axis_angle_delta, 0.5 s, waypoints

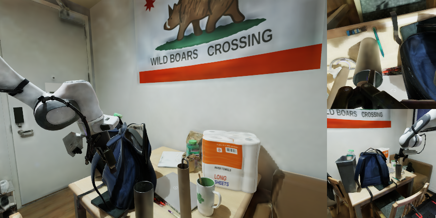R 521 -68 283, 29 2 -96, 19 98 7, 89. Camera 223 -619 574, 74 66 -11, 66 -75 -1

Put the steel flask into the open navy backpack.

position: 6.0 -7.5 -4.3; rotation: -0.83 -0.54 0.15 5.5
